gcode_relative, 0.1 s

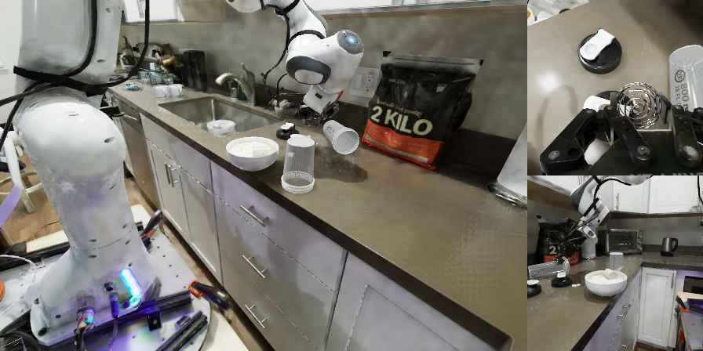R 694 79 106, 37 55 -75, 85 -53 3, 51. Camera -10 -486 380, 56 66 -49, 76 -64 1

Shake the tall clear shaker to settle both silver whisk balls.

G91 G1 X-3.3 Y-7.8 Z3.0 A0.9 B-0.4 C-0.1 S10.1
